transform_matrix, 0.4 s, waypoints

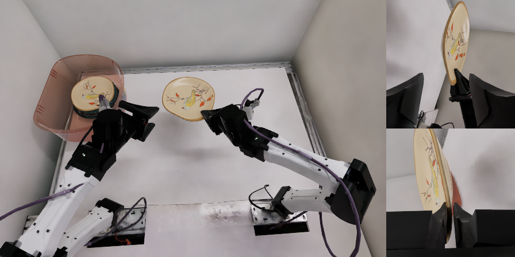R 313 -43 249, 86 27 -43, -35 -30 -89, 7. L 275 142 301, 83 -35 -42, 32 -32 89, 63. Camera -133 32 940, 49 -3 -87, -6 -100 0
right matrix: 0.369 -0.353 0.860 0.313 -0.916 -0.296 0.271 -0.043 0.159 -0.888 -0.432 0.249; gripper: 0.007
left matrix: 0.451 0.318 0.834 0.275 0.879 -0.321 -0.353 0.142 0.156 0.892 -0.425 0.301; gripper: 0.063

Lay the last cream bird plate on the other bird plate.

right matrix: 0.380 -0.365 0.850 0.310 -0.910 -0.312 0.273 -0.044 0.165 -0.877 -0.450 0.242; gripper: 0.000
left matrix: 0.469 0.403 0.786 0.305 0.873 -0.346 -0.344 0.092 0.134 0.847 -0.514 0.266; gripper: 0.064
